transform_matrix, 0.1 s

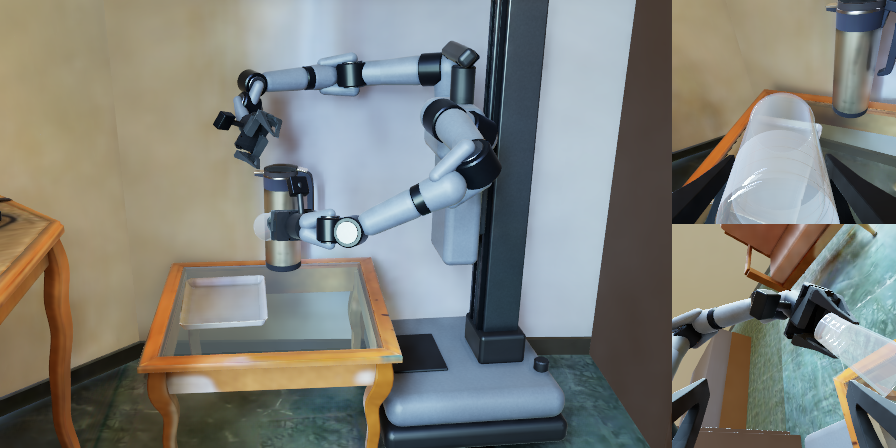R 480 57 436, -28 91 -29, 51 -11 -85, 89. L 450 181 295, 39 -90 -22, -92 -37 -13, 55. Camera 493 1797 880, -10 -93 -34, -99 11 0
right matrix: 0.809 0.515 -0.284 0.480 0.391 -0.109 0.914 0.057 0.439 -0.850 -0.290 0.436; gripper: 0.089
left matrix: -0.035 -0.922 0.386 0.450 -0.253 -0.365 -0.896 0.181 0.967 -0.129 -0.221 0.295; gripper: 0.055

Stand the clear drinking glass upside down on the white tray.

right matrix: 0.766 0.595 -0.242 0.484 0.420 -0.178 0.890 0.052 0.487 -0.783 -0.387 0.466; gripper: 0.090
left matrix: 0.033 -0.923 0.383 0.460 -0.335 -0.372 -0.866 0.169 0.942 -0.100 -0.321 0.283; gripper: 0.013
